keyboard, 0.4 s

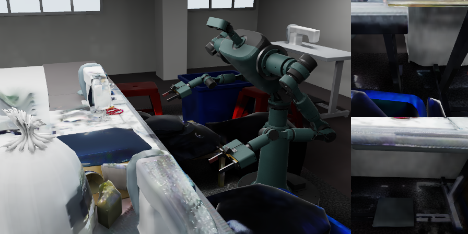R -54 659 2157, -87 39 -30, -34 -4 94, 86. L 170 699 1332, -88 35 -32, -34 0 94, 86. Camera 712, 0 34 94, 100 0 0

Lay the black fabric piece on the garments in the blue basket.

L> a28 r21 w22 i2 l3 x33
